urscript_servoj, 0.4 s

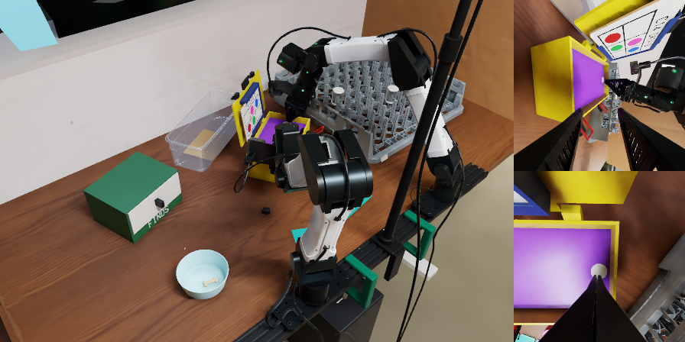R joints 18 122 103 -53 -5 -16, 463 -103 105, 26 16 -95, 53 -85 0, 0. L joints -28 78 25 32 10 -80, 332 50 150, 75 -56 -35, 19 -32 93, 45. Camera -356 698 881, 58 -48 -66, -63 -77 0
servoj([0.3058, 2.1368, 1.8046, -0.9292, -0.0855, -0.2736]) # right
rq_move(255) # right
servoj([-0.4839, 1.3597, 0.4287, 0.5578, 0.1685, -1.3995]) # left
rq_move(135) # left

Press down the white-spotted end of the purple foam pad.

servoj([0.3021, 2.1741, 1.8072, -0.8995, -0.0816, -0.2716]) # right
servoj([-0.4813, 1.3597, 0.4283, 0.5580, 0.1685, -1.3977]) # left
rq_move(133) # left
